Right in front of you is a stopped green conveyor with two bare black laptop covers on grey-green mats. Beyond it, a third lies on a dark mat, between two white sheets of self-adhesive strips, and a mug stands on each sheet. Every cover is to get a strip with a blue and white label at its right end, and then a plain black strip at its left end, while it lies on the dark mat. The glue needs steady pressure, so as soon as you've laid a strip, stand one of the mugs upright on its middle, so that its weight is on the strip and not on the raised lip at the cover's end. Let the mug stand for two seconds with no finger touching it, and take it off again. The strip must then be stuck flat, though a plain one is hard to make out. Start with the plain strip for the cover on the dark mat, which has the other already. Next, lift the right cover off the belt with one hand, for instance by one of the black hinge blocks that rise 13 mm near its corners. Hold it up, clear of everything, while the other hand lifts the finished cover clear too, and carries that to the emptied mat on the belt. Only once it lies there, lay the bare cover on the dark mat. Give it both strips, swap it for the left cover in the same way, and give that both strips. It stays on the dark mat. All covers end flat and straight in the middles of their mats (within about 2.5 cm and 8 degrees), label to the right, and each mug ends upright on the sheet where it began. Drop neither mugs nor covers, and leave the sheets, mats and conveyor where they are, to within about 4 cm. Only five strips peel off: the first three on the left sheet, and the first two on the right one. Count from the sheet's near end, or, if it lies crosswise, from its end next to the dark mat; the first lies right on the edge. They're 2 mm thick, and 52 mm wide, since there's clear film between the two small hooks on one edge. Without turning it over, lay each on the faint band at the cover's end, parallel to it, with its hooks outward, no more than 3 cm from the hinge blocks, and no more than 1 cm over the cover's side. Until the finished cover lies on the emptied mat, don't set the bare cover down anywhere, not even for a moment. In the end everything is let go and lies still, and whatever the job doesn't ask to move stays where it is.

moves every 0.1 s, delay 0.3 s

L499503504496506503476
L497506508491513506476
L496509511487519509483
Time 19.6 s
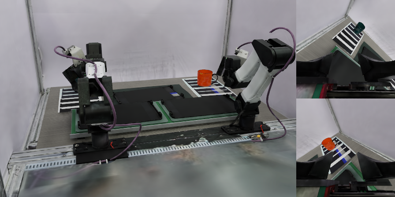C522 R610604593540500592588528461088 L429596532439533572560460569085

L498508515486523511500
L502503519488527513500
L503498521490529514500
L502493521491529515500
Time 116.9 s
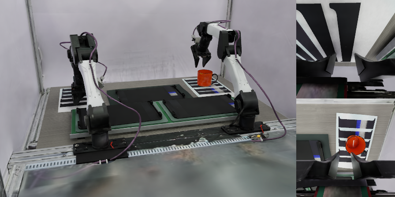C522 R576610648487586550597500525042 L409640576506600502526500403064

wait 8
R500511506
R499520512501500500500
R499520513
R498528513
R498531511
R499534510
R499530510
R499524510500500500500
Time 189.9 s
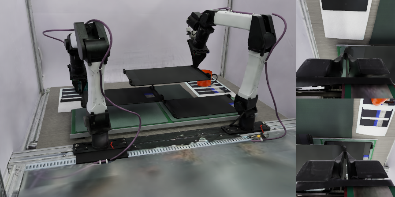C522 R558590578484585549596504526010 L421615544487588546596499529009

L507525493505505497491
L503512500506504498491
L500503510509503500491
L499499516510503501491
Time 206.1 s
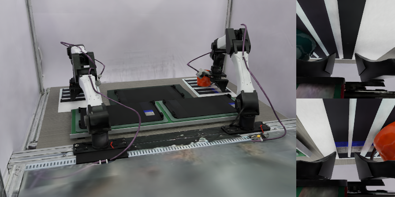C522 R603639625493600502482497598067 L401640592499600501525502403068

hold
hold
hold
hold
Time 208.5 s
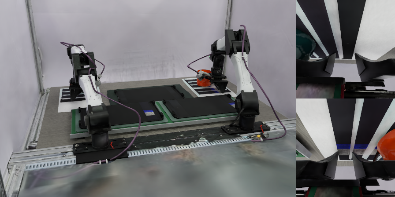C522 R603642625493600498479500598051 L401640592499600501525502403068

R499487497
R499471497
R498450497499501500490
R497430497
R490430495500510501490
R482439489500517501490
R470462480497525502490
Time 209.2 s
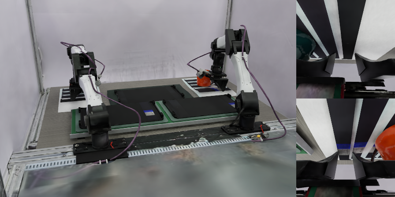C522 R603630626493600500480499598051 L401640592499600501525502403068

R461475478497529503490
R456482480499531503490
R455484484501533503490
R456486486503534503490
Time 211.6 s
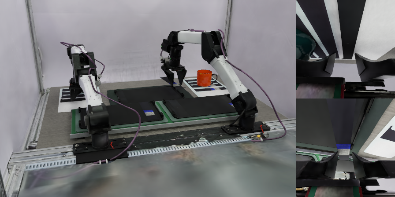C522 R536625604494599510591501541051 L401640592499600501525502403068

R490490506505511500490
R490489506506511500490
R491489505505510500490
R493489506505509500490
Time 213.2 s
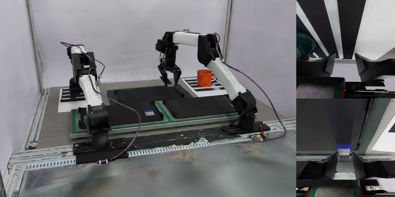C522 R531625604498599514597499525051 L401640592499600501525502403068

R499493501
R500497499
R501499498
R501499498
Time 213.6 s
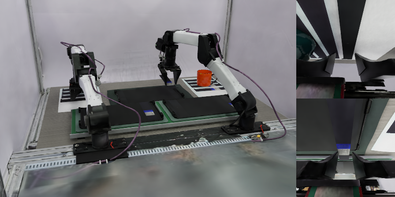C522 R531623605496599516597500525051 L401640592499600501525502403068

R501499498
R500499498
R500499498
R500500498
R500501498
hold
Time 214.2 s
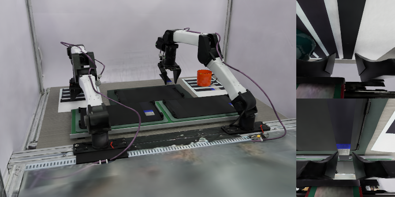C522 R531622605496599516597500525051 L401640592499600501525502403068

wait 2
R505513503497499499490
R510523507495499499490
R510524507495499498490
R512533508493500497490
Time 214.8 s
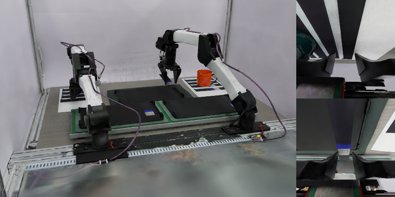C522 R531622605496599515597500525051 L401640592499600501525502403068

R513539507492500497490
R511544506492499496490
R509544505492499496490
R507541506493499497490
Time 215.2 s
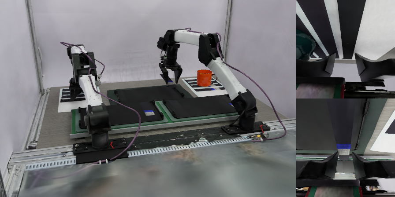C522 R533624606495599513597501525051 L401640592499600501525502403068

R505539505494499497490
R504536505495499498490
R503534505497500498490
R503535504497500498490
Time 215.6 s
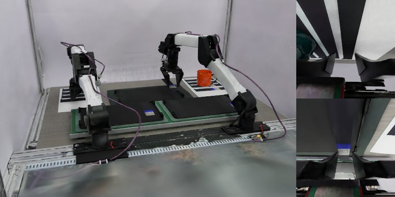C522 R535629606497600508597501526051 L401640592499600501525502403068

R504536504497500498490
R503530505
R502525506
R503522505
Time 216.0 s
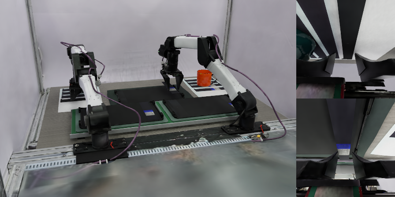C522 R535633606498600507597500526051 L401640592499600501525502403068

R504521504
R504521504497500498490
R504521503497500498490
R504520503498500498490
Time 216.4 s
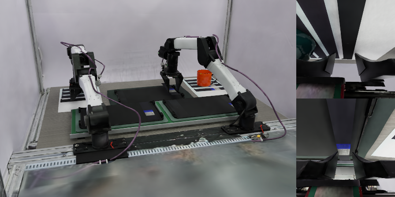C522 R535634607497600507597501526051 L401640592499600501525502403068

R502515503
R500507502
R500502500
hold
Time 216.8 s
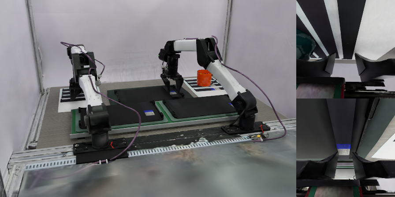C522 R536639608499600505597500526051 L401640592499600501525502403068

hold
hold
hold
hold
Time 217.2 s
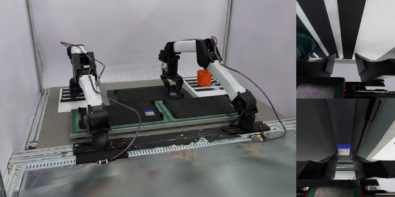C522 R535639608498600506597500526051 L401640592499600501525502403068

hold
hold
R500499499499500500514
R500499499500500500506
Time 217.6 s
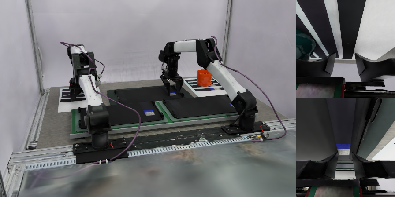C522 R536640608498600506597500526051 L401640592499600501525502403068

hold
R500499500500500500495
R499498501
R499498501
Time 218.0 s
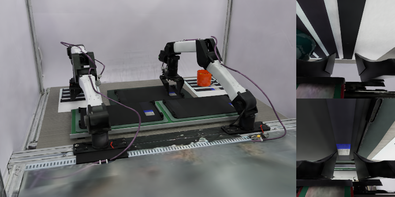C522 R536640608499600505597500526057 L401640592499600501525502403068

R499497501
R498485501501500501500
R498473501502500502500
R497455501505500503500
R498444499506500504500
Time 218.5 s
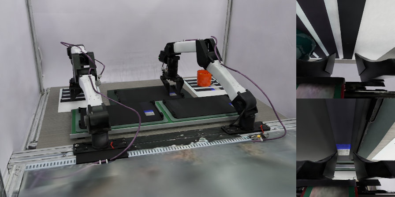C522 R536639608498600506597500526056 L401640592499600501525502403068

R510447505508500504486
R520450515510500504486
R528455522512500503490
R536464530512501502500
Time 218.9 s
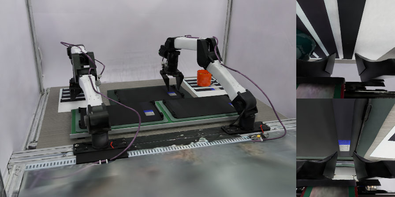C522 R535630609496599510597502526051 L401640592499600501525502403068

R539473533511501500500
R538479535511500500500
R536480537513499501500
R534477540515499502500
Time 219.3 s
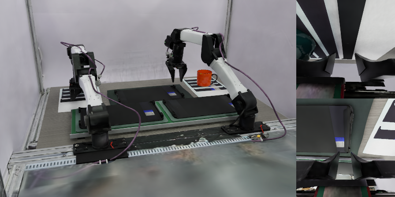C522 R543621616493598517597502525042 L401640592499600501525502403068

R533475541517499503500
R534472541518499503500
R533471541519499504500
R532470542519499504500
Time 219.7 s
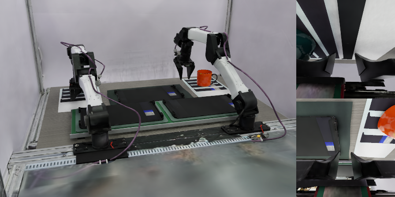C522 R556621626493597524597501524042 L401640592499600501525502403068

R530471540519499504500
R525473537518498504500
R520474531516498504500
R514473528515498505500
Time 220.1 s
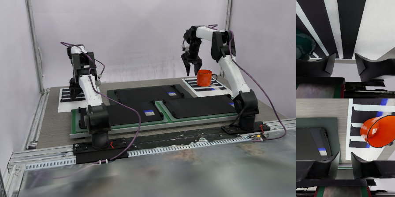C522 R566618635492594534597500523042 L401640592499600501525502403068

R507474521513498505500
R505475518511498504500
R505475516510498504500
R505475515509498503500
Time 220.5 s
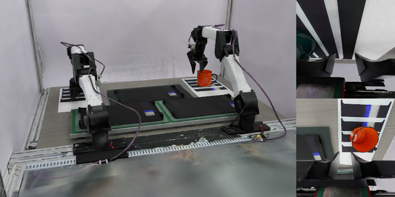C522 R572617642491591541597499523042 L401640592499600501525502403068

R506474517509499504500
R506475518509499503500
R506482515507499503500
R507493511504499502500
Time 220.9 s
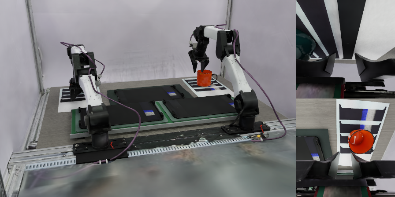C522 R574615645490589544597499524042 L401640592499600501525502403068

R505500508
R503501507
R501501506
R499500505
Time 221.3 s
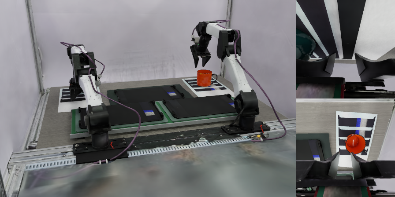C522 R576610647489586549597499524042 L401640592499600501525502403068

R499500505
R499500505
R500500504
R500500504
R500499503
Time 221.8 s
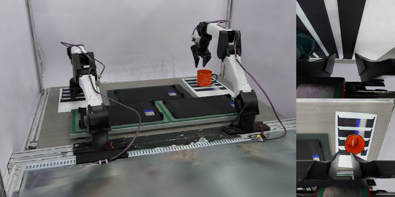C522 R576610648488586549597499524042 L401640592499600501525502403068

R500499503
R499499502
R499499502
R500499502
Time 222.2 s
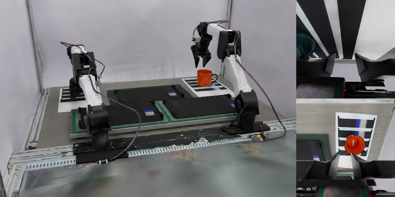C522 R576610649487586549597500525042 L401640592499600501525502403068

hold
hold
hold
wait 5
R498510506
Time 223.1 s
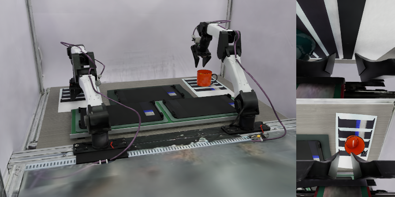C522 R576610649487586550597500525042 L401640592499600501525502403068

R496520511
R496520510
R496524507
R497520505
R497518504
R497518502
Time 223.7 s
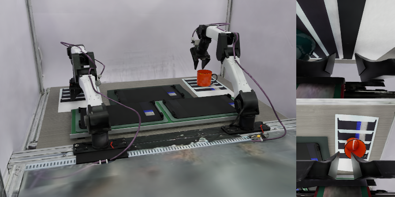C522 R575616652487586550597500525042 L401640592499600501525502403068

R497515500
R498513499
R498512498
R498509499
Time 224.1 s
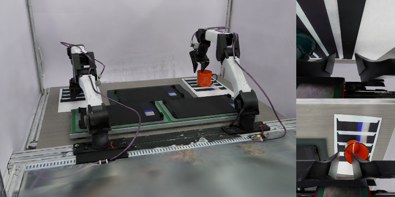C522 R575621654487585550597500525042 L401640592499600501525502403068

R498508499
R498509498
R498509496
R499507495
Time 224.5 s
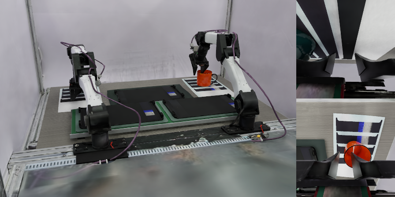C522 R575624655487585551597500525042 L401640592499600501525502403068

R499503496
R499502496
R499502495
R499502495
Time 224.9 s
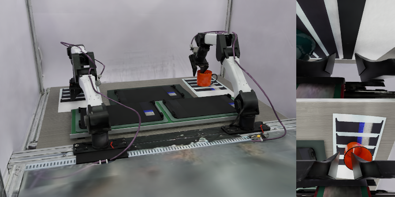C522 R575625655487585551597500525042 L401640592499600501525502403068

R499502495
R499499496
R498497497
R498495498
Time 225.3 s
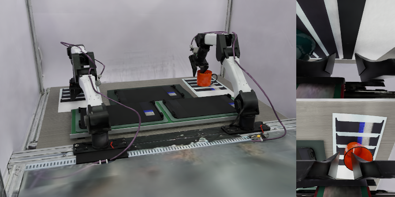C522 R575627654487586550597500525042 L401640592499600501525502403068

R498494499
R499492500
R499492501
R500492501
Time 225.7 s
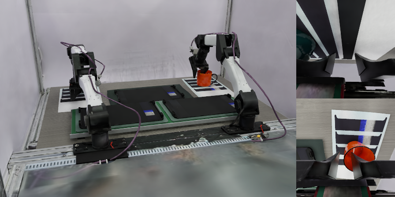C522 R575628653487586549597500525042 L401640592499600501525502403068

R500492501
R500493501
R500493501
R500495500
R500497500
hold
R500502500
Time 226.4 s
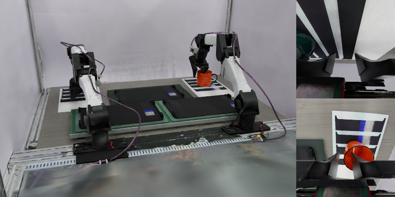C522 R575626654487586550597500525042 L401640592499600501525502403068

R500503500
R500503500
R500503500
R500503500
R500503500
R500503500499500500460
R500503500499500500460
R500502500499500500473
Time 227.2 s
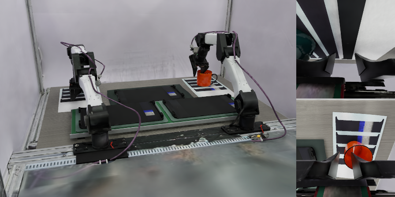C522 R575626654487586550597500525042 L401640592499600501525502403068

R500502500499500500495
R500502500500500500495
R500502501500500500495
R500488500
